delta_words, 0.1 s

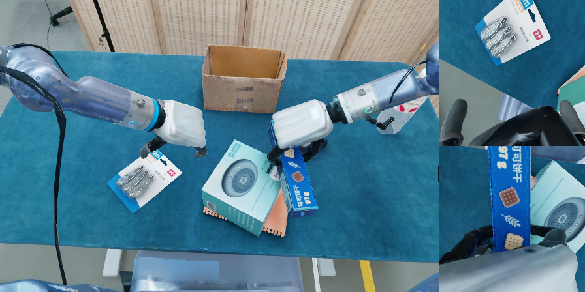R 156 527 318, 4 99 -16, -99 2 -10, 40, tips 11 94 115, 2 127 141, -8 83 87, -26 81 81, -40 82 67. L -97 516 329, -35 91 -22, 89 39 23, 99, tips 20 73 130, 31 162 133, 33 87 88, 41 86 64, 54 83 51. Camera 697, 1 83 56, 100 -1 0

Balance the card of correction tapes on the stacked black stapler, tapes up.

R left 29 down 4 ccw 5 close 40t500500500i500499500 L left 16 down 10 away 4 tipaway 2 ccw 4 tipright 3 open 3t500501500i500500500m500500500
